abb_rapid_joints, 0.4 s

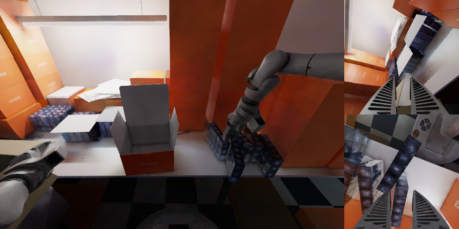R joints 27 -54 -105 -84 -64 68 21, 430 -276 195, 20 8 -98, -35 94 0, 56. L joints 133 40 -29 -154 16 54 4, 270 503 283, 85 41 -34, -14 -44 -88, 36. Base. Head 0 33. Camera -117 25 694, 84 0 -55, 0 -100 -1
T_ROB_R: MoveAbsJ [27.1,-54.2,-104.8,-83.7,-63.7,67.8,21.3], vmax, fine, tool0;
T_ROB_R: g_MoveTo 56.3;
T_ROB_L: MoveAbsJ [133.4,40.4,-28.8,-153.6,16.0,53.6,4.0], vmax, fine, tool0;
T_ROB_L: g_MoveTo 35.7;
Set_base [0.0,0.0,0.0];
Set_head [0.0,33.0];

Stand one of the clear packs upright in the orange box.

T_ROB_R: g_MoveTo 55.7;
T_ROB_L: g_MoveTo 36.4;
Set_base [16.1,11.1,-1.1];
